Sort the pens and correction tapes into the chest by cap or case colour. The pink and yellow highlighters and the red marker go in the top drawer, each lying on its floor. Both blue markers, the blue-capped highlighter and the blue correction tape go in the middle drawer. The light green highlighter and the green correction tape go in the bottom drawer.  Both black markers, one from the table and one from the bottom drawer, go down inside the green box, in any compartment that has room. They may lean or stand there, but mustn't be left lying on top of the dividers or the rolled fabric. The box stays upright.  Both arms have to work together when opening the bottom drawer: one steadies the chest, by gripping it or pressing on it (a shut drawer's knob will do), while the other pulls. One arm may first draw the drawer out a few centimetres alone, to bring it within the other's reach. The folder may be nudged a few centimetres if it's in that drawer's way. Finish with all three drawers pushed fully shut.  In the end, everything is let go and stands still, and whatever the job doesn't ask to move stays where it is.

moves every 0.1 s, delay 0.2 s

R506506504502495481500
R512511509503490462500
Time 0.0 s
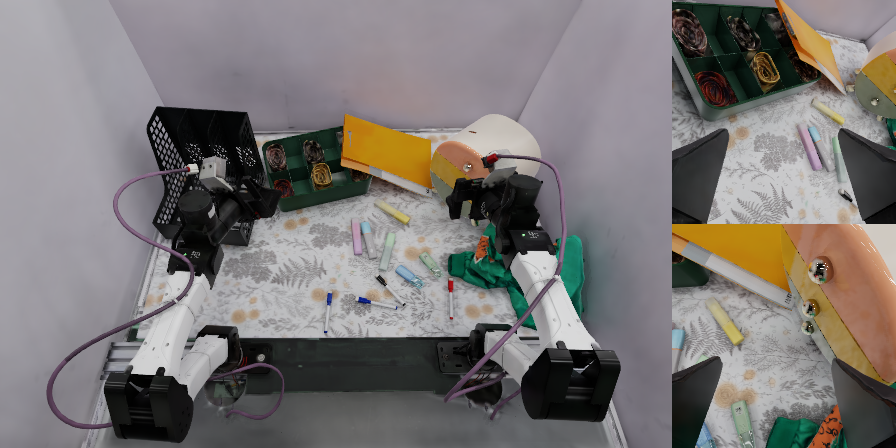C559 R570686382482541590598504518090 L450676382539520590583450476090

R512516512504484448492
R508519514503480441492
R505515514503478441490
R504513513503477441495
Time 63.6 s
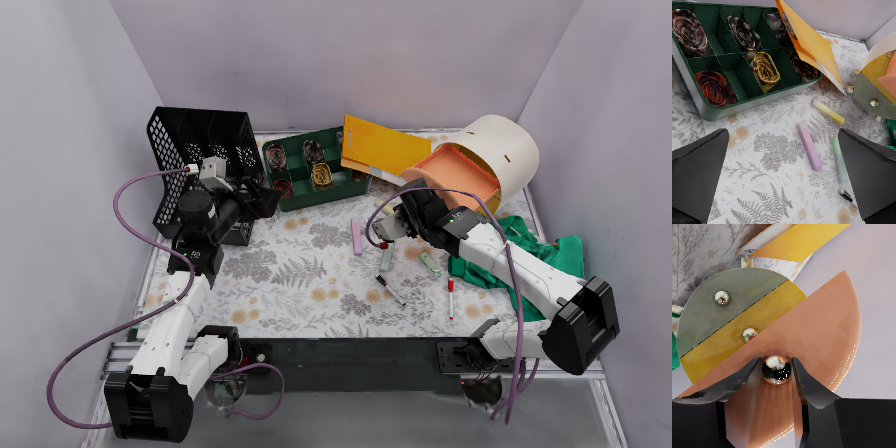C559 R546688380500566575451434557025 L450676382539520590583450476090

R501500501500501500519
hold
hold
hold
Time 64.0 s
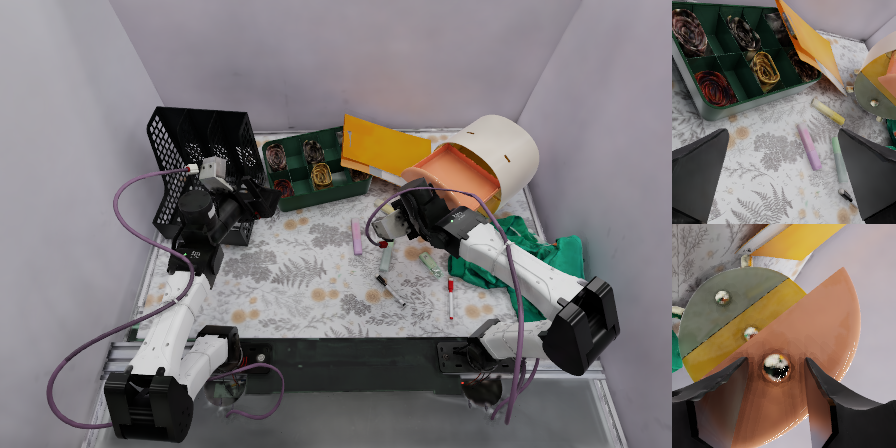C559 R547688380500565576453433558046 L450676382539520590583450476090

hold
R495499484498504500500
R491496467497509502500
R480501468495517515500
R473504477495523528500
R474514493493532537500
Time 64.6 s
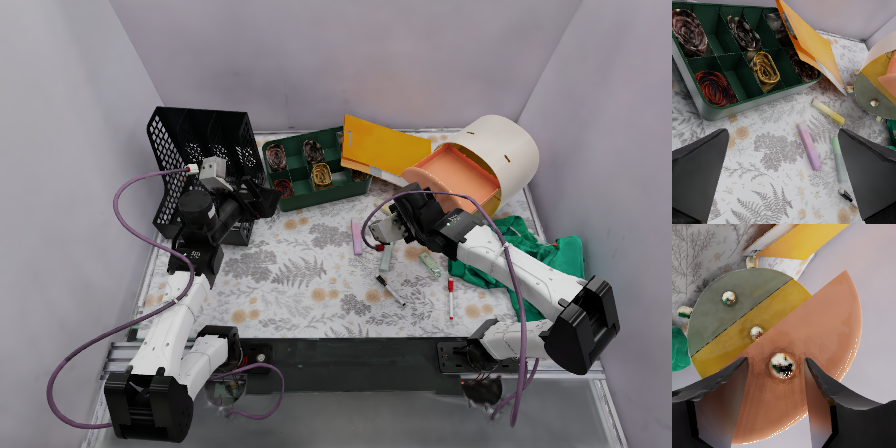C559 R542688374501566575456433560046 L450676382539520590583450476090

R473527502490536540500
R471534504489538541500
R467536503488539542500
R464535503489540542500
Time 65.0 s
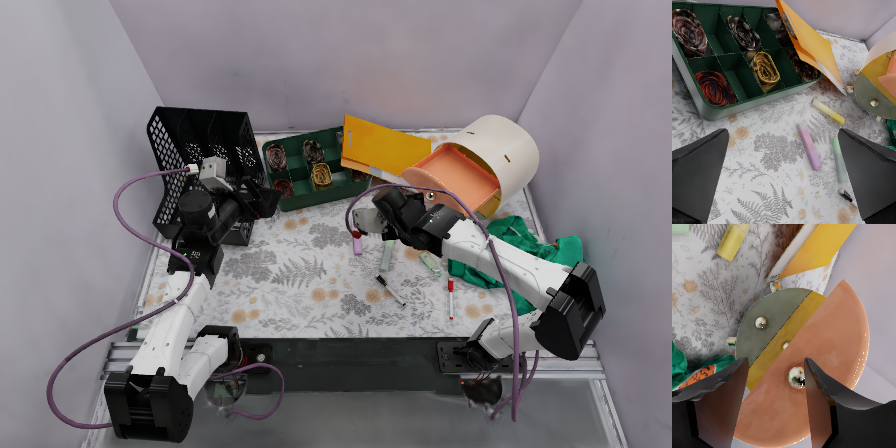C559 R535693375502570572500428570046 L450676382539520590583450476090

R460533505489540543500
R458534505489541542500
R458534506489542541500
R457534507489543540500
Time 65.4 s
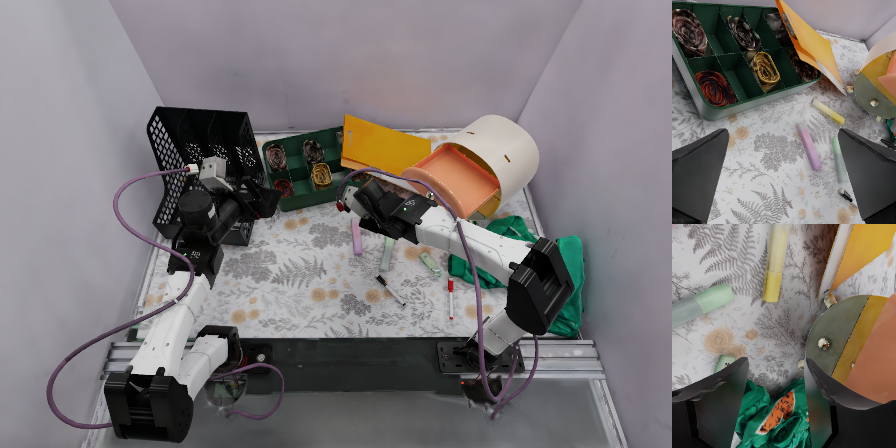C559 R526703376503576565549442566046 L450676382539520590583450476090

R456535508489544539500
R455535509489544538500
R454534510490544537500
R457534512491539533500
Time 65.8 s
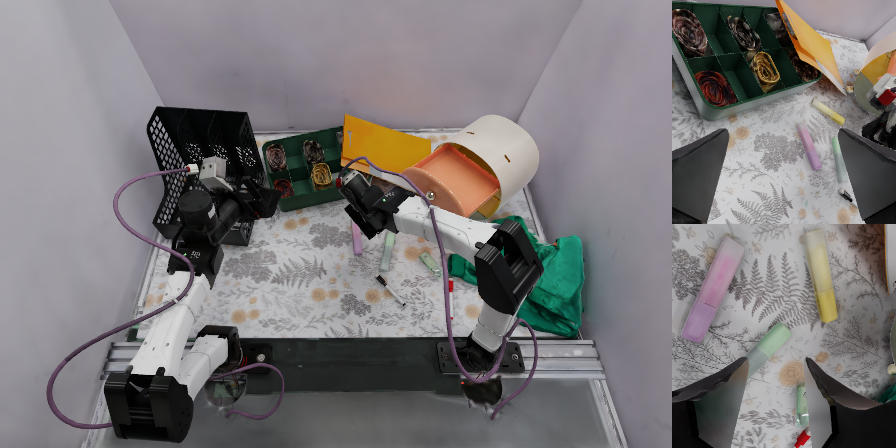C559 R516714380502582558586469540046 L450676382539520590583450476090

R460534514492534529500
R474533509494522519500
R486532504495512510500
R493520500496504505500
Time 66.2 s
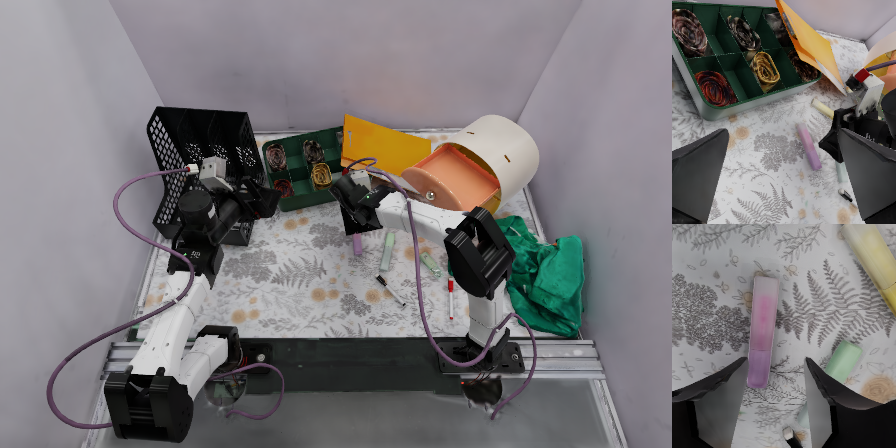C559 R506725383501585552599493509046 L450676382539520590583450476090

R496514497496501503500
R498511496496500502500
R500511495496500501500
R501511494496500500500
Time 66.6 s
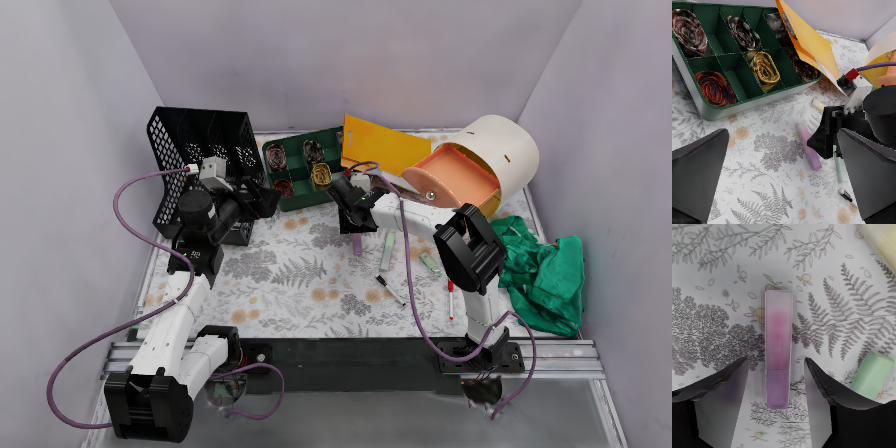C559 R504728385500585553600498505046 L450676382539520590583450476090

R502512494495499500500
R502510494496499500500
R501508496496499500500
R500504497
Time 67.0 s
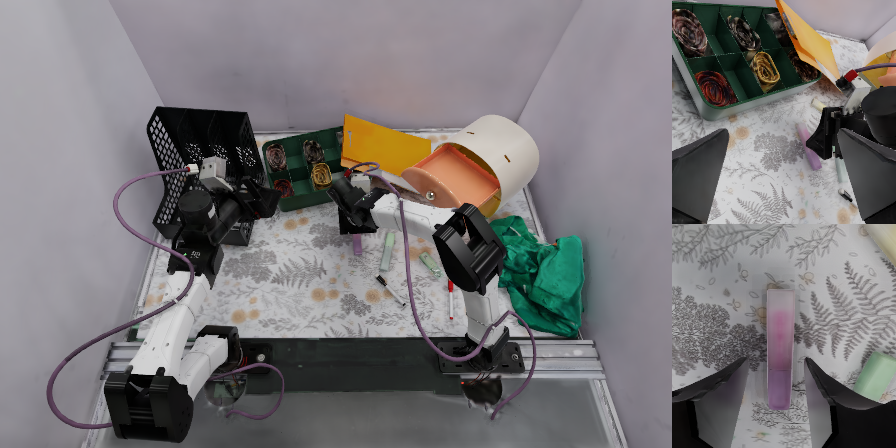C559 R505730384499586551600498505046 L450676382539520590583450476090

hold
R499498500
R500497501
R500497501
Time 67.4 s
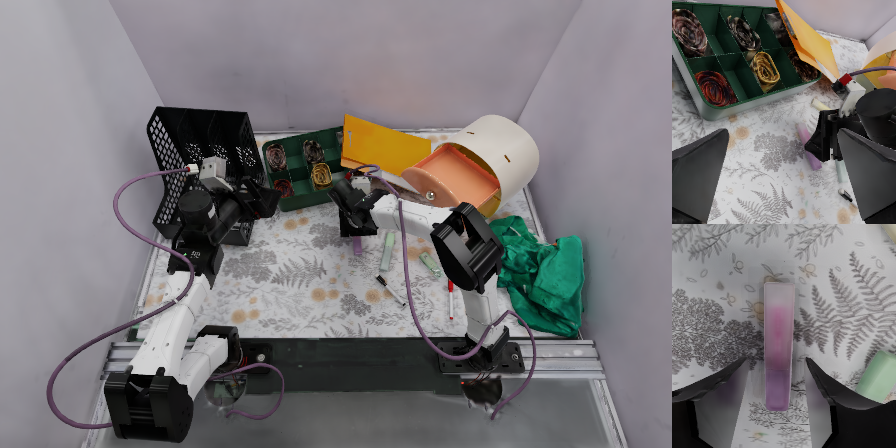C559 R505731383499587549600499505046 L450676382539520590583450476090

R500497501
R500497501
R500497501
R500497501
R500497501
R500497501
R499497502
R499498501
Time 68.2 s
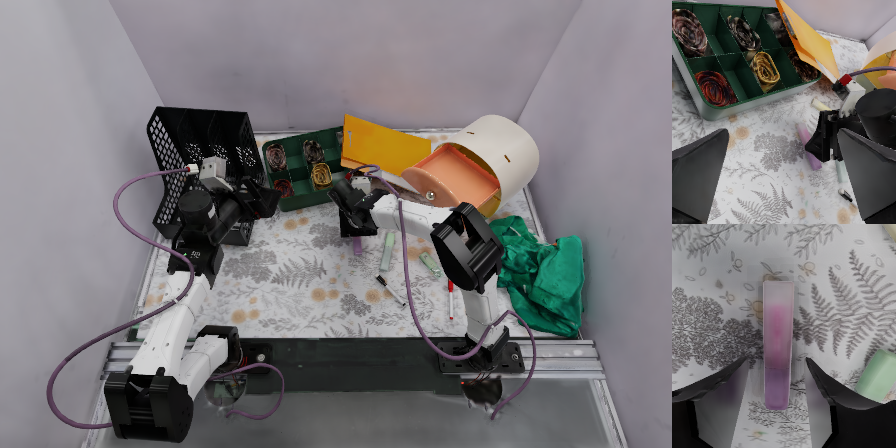C559 R505731383499587549600498505046 L450676382539520590583450476090

R499498501
hold
hold
hold
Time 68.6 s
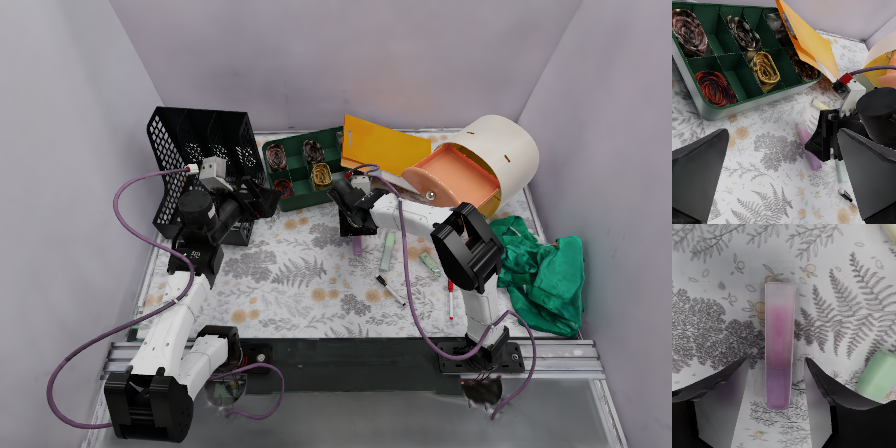C559 R505731383499587549600499505046 L450676382539520590583450476090

R499506503502501500500
R497513506503500501500
R499517504502500500500
R502522501500500499500
R506521498
R506517497
R505513498
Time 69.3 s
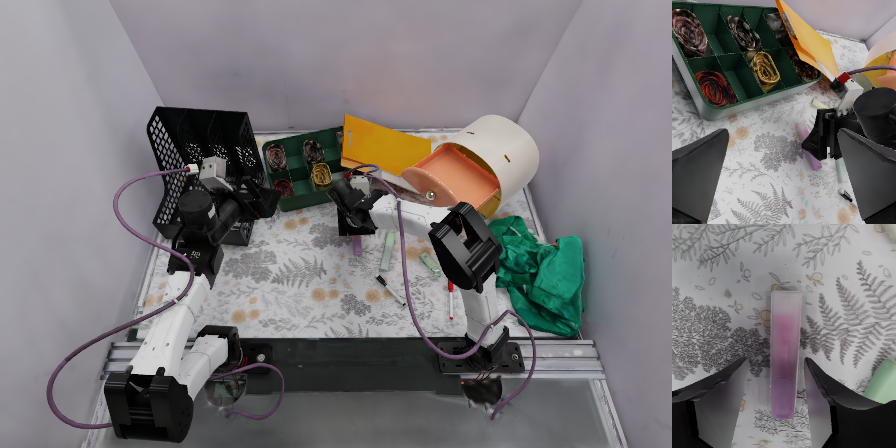C559 R504733384498587550600500505046 L450676382539520590583450476090

R504511498
R504511498
R504511498
R504510498
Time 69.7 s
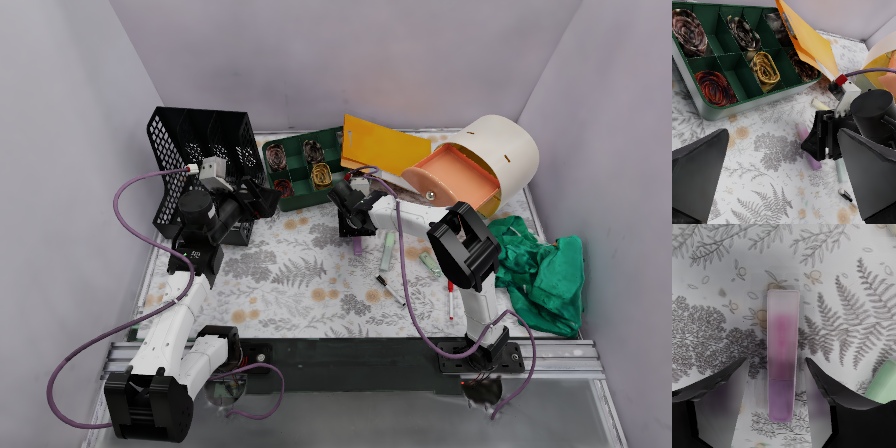C559 R504733384498587550600500505046 L450676382539520590583450476090

R503507500
R501503500
hold
hold
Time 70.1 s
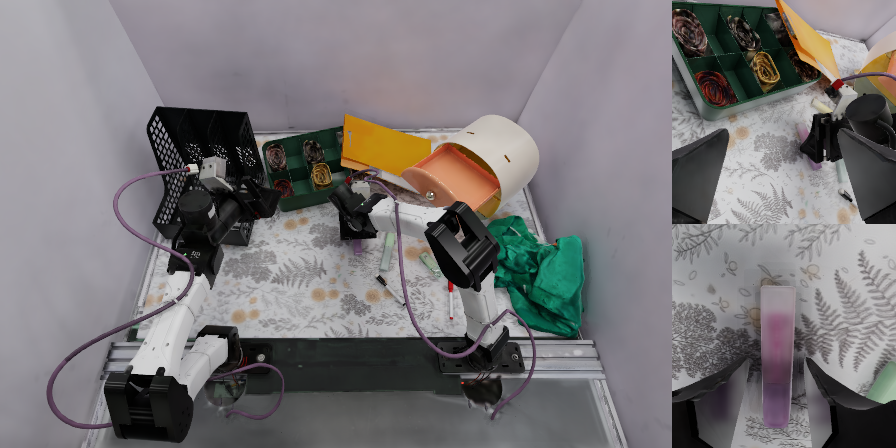C559 R505736384499587549600499505046 L450676382539520590583450476090

hold
hold
R501499500500500499460
R501499500500500499460
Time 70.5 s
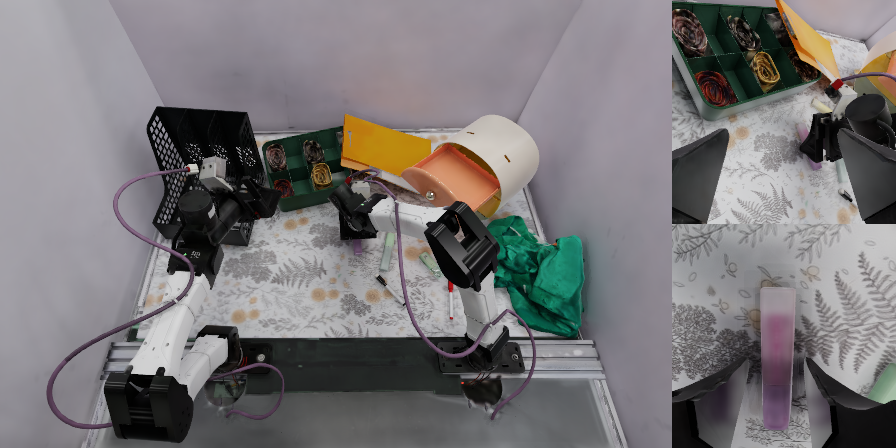C559 R505736384499587549600499505046 L450676382539520590583450476090

R500499500500500500467
R500499500500500500478
R500500500500500500478
R500500500500500500478
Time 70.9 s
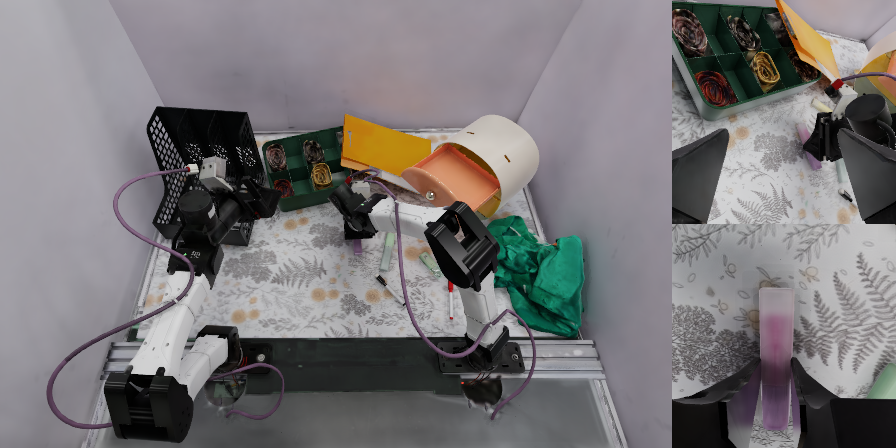C559 R505736384499587549600499505024 L450676382539520590583450476090

R508484491496498496490
R516468483492496492490
R523444483492489490490
R525421486493484492490
R528401491497479496490
R531393492499476499490
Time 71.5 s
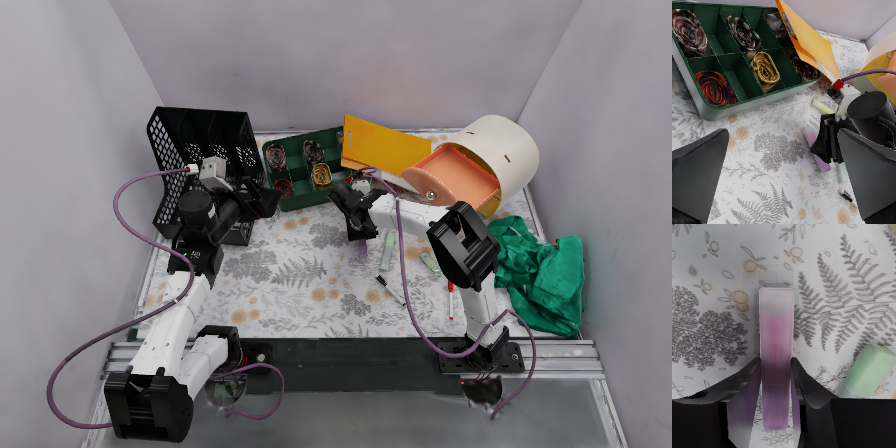C559 R510729381505590543599489511024 L450676382539520590583450476090

R535395490501474499490
R536401488503473499490
R538405489506472497490
R540407491510472497490
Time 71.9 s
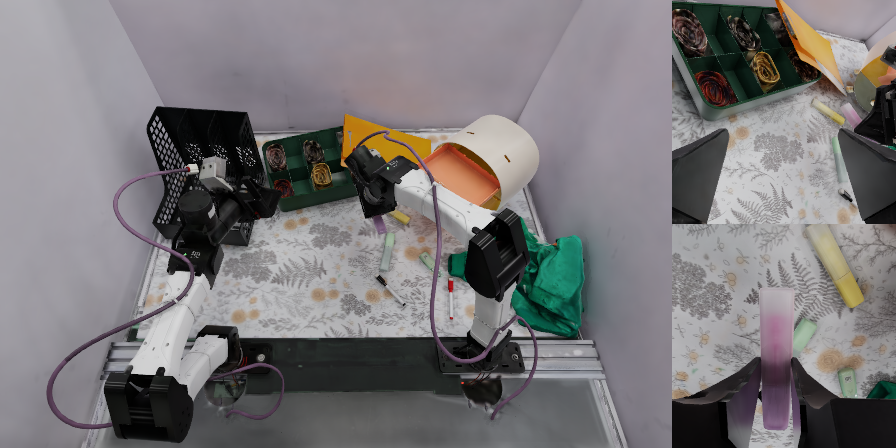C559 R519698383497588547595487529024 L450676382539520590583450476090

R545411496514472494490
R550415501517473492490
R555433511517475489490
R558448520517477487490
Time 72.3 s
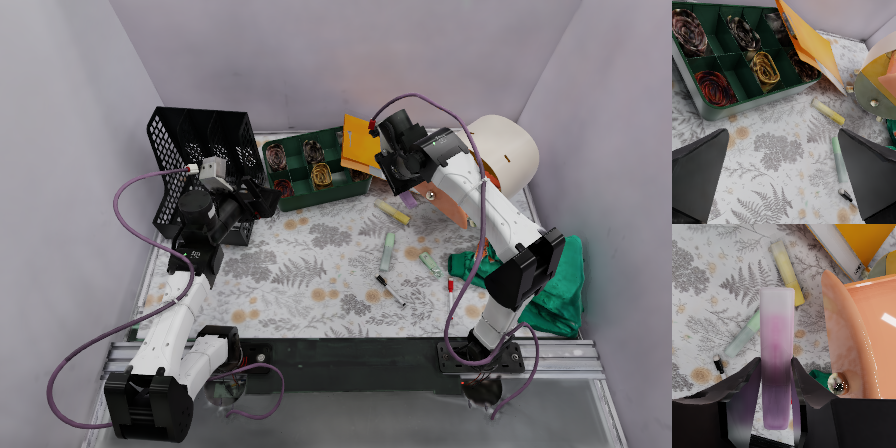C559 R533673384491582557586478546024 L450676382539520590583450476090

R557479529511482488490
R552500536507486491490
R545524537503491497490
R540543537500494501490
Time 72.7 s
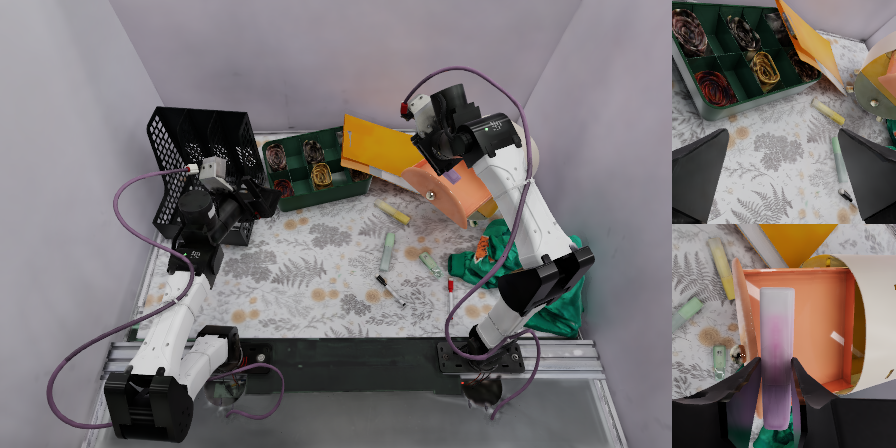C559 R554665392495577564576461552024 L450676382539520590583450476090

R527547531499496503490
R515540527501497504490
R502534518502496504490
R496532509500496504490
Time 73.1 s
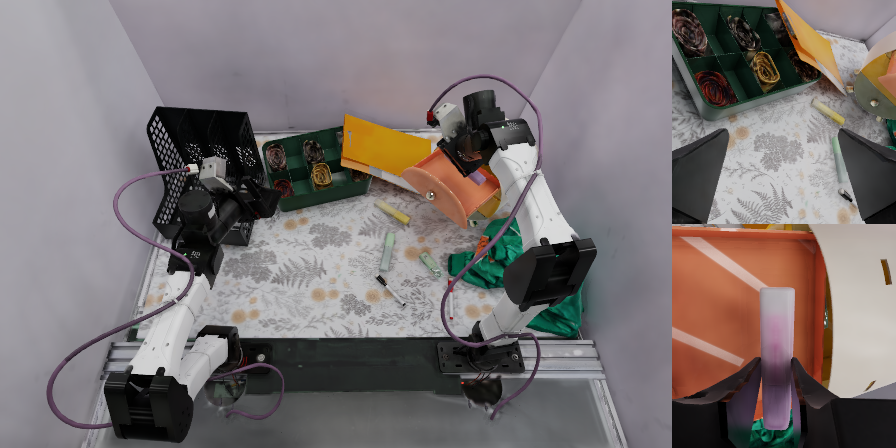C559 R571681398500582558576463553024 L450676382539520590583450476090

R494520506501496504490
R492506507503496504490
R492496509505497505490
R492496507504497505490
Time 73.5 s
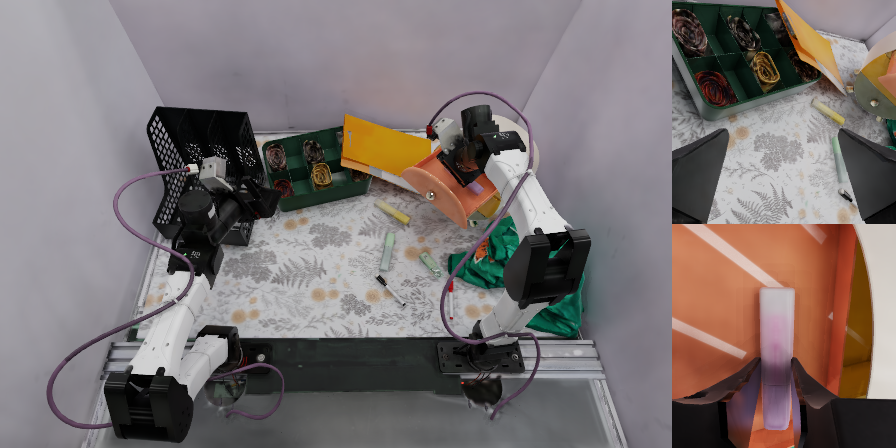C559 R571690399500584555575464555024 L450676382539520590583450476090

R492497505503497505490
R493497504502497504490
R494497503502497504490
R495497502502498503490
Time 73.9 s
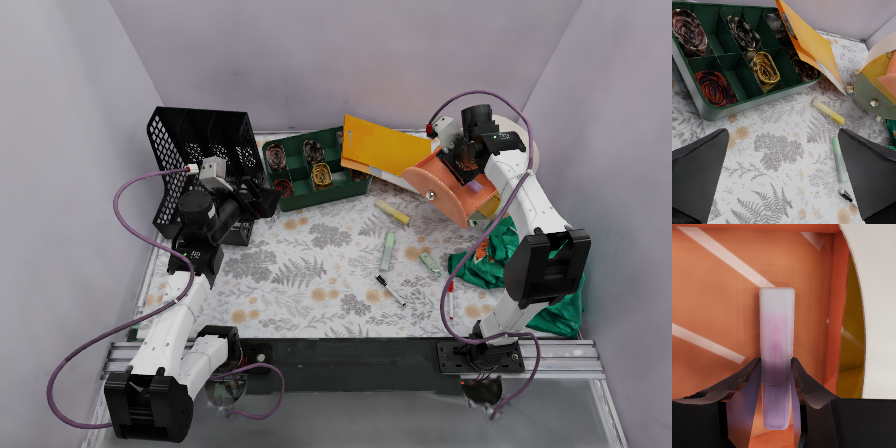C559 R570689400498582556575464555024 L450676382539520590583450476090

R497498502
R499498500
R500497499
R501497499
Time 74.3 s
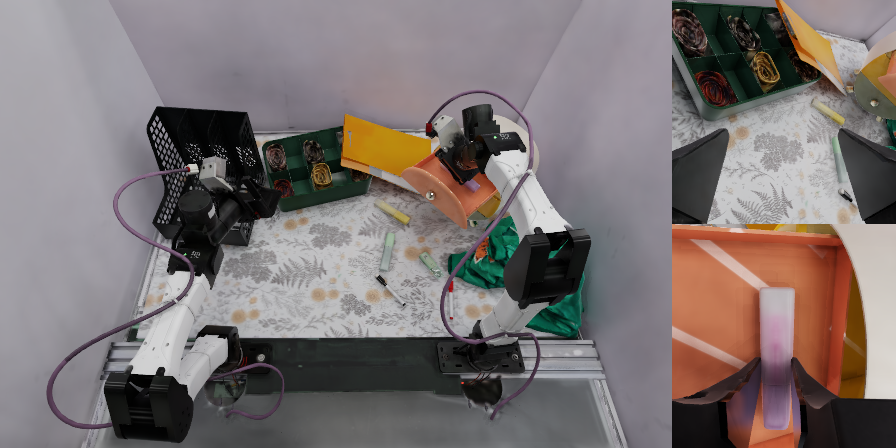C559 R569690401494582557575466556024 L450676382539520590583450476090

R501497499
R501497499
R501497499
R501497499
R501497499
R501498499
R501498499
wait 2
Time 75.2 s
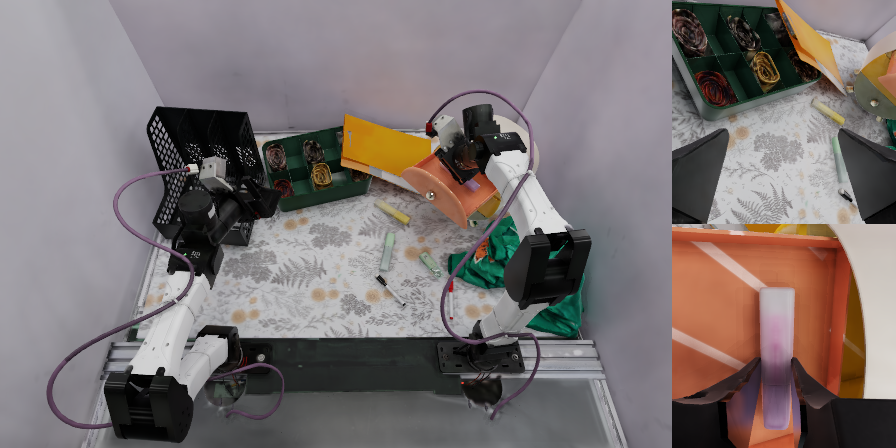C559 R569689401494581558575466556024 L450676382539520590583450476090

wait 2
R500501500499500499514
R500501500499500499509
R500501500499500500508
hold
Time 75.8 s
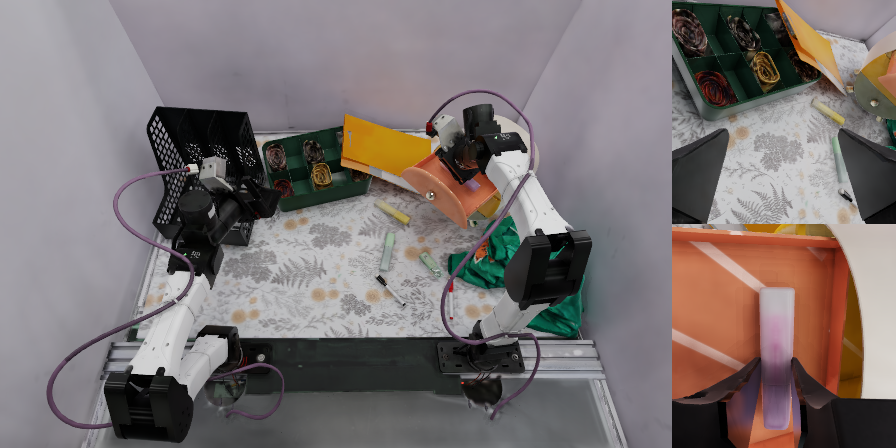C559 R569689401494581558575466556034 L450676382539520590583450476090

hold
hold
hold
R498487493498502500500
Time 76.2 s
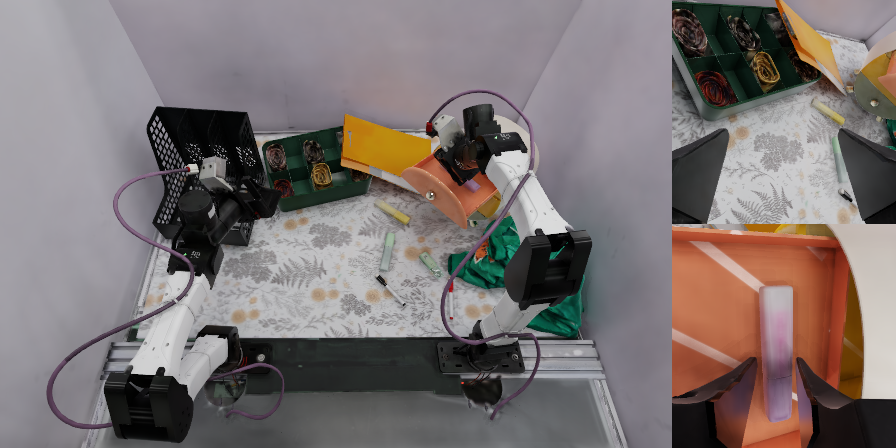C559 R569689401494581558575466556032 L450676382539520590583450476090

R497473487497504500500
R486459500504508503500
R476456514511511507500
R462467525514512511500
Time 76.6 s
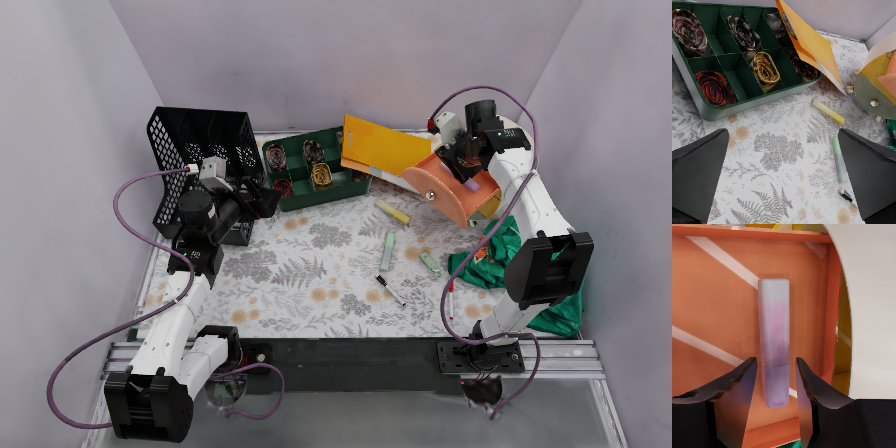C559 R569681400495580559576464554032 L450676382539520590583450476090

R456476533515512513500
R452485536515511512500
R448488537516509511500
R439499530514503505504
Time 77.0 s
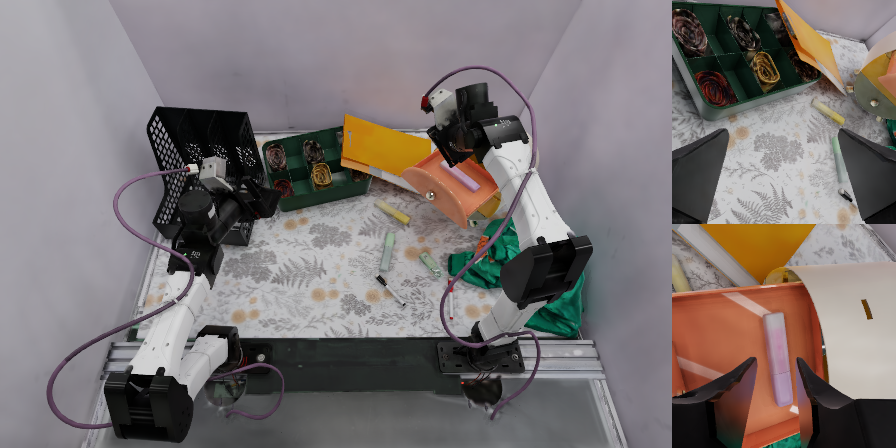C559 R558671405494572569582464544032 L450676382539520590583450476090

R433507524512498499500
R431523514508492490505
R433537505504488484500
R440551496500487481500
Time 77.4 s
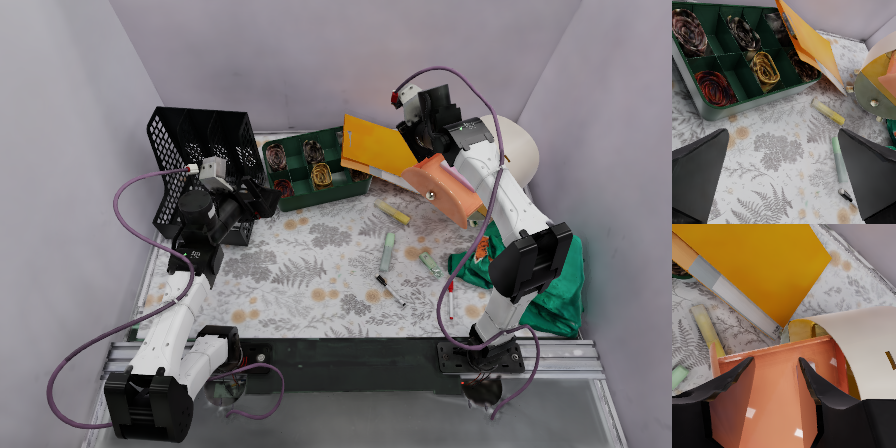C559 R538673410491566575580460545036 L450676382539520590583450476090

R448563489497487479500
R459574484494491484500
R466580482492494489500
R481577485489499497504
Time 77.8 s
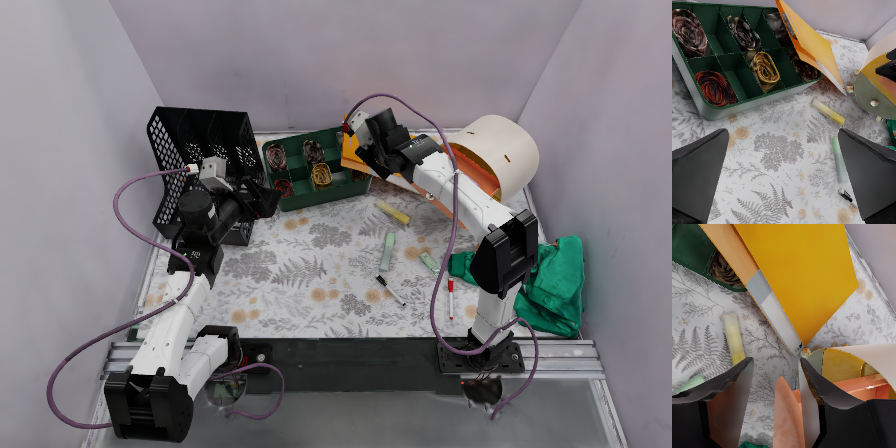C559 R519689406491570570563450559037 L450676382539520590583450476090

R492571491488502503500
R504561497487506508500
R510556500487508513500
R517552506489509513500
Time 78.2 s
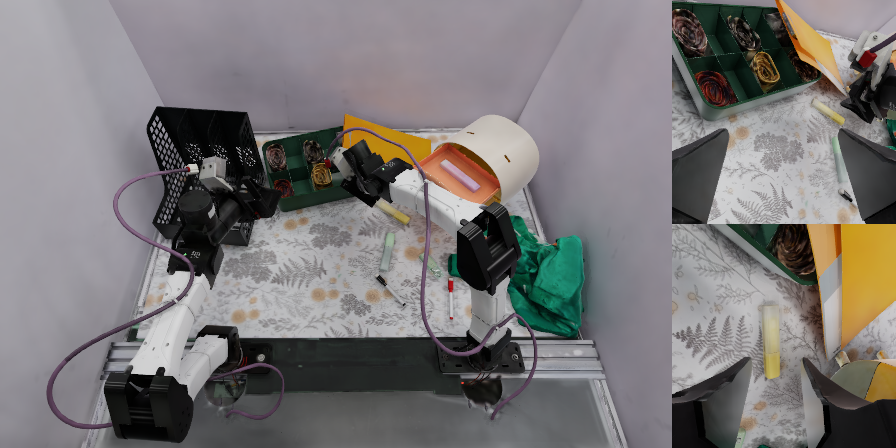C559 R516710400492579560559455567041 L450676382539520590583450476090

R519551508490509511500
R516548507492506507500
R513545506494504503500
R507534502496503502500
